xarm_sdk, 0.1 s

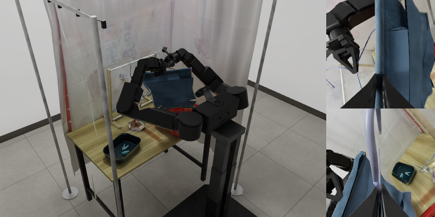R 647 -78 498, 12 96 -26, 56 -28 -78, 4. L 533 -4 525, 23 -75 -61, -63 36 -68, 9. Base. Camera -666 1067 1343, 62 -55 -56, -66 -75 0
right.set_servo_cartesian([646.6, -77.8, 498.0, -108.3, -34.9, 3.5])
right.set_gripper_position(35)
left.set_servo_cartesian([533.3, -3.8, 524.7, -132.0, -23.1, -143.6])
left.set_gripper_position(80)
base.move(0.0, 0.0, 0.0)

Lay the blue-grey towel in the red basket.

right.set_servo_cartesian([651.5, -82.4, 485.1, -108.3, -34.9, 3.7])
right.set_gripper_position(0)
left.set_servo_cartesian([523.3, 0.7, 543.3, -131.3, -23.4, -144.5])
left.set_gripper_position(0)
